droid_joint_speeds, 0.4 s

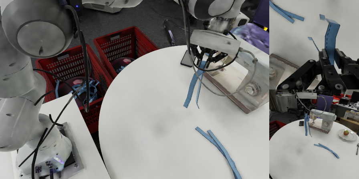R joints -28 14 21 -96 -6 110 -40, 626 -103 358, 0 0 -100, -55 83 0, 19. Camera 144 -432 843, 31 55 -77, 87 -49 0

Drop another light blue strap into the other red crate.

[0.00, 0.00, 0.00, 0.00, 0.00, 0.00, 0.00, 1.00]
